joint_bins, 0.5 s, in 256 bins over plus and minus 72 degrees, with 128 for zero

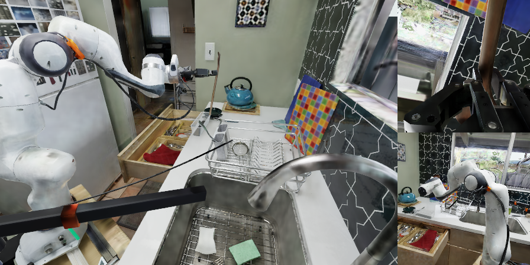R joints 32 8 -30 -106 -105 120 101, 730 -151 606, 58 -81 5, 78 54 -33, 20. Camera -7 -683 796, 66 57 -49, 65 -76 0

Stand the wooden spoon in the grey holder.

127 135 126 117 110 103 158 0
